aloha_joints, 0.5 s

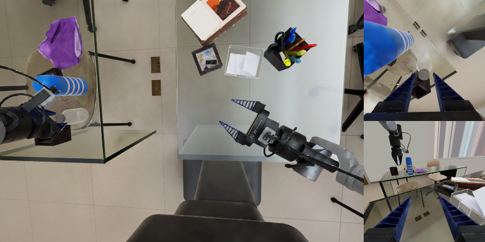R joints -19 -50 79 -85 -33 -47 -95, 245 -31 71, 47 88 1, 88 -47 -1, 75. L joints -39 109 -69 -102 102 50 127, 235 512 129, 0 0 -100, -67 -74 0, 50. Camera 306 -1 757, -13 17 -98, -3 -99 -16
[-0.688, 1.903, -1.204, -1.780, 1.784, 0.866, 2.214, 0.48, -0.324, -0.867, 1.378, -1.492, -0.585, -0.827, -1.667, 0.72]

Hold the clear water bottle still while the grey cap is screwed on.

[-0.708, 1.989, -1.161, -1.819, 1.852, 0.929, 2.249, 0.49, -0.324, -0.867, 1.378, -1.492, -0.584, -0.827, -1.667, 0.74]
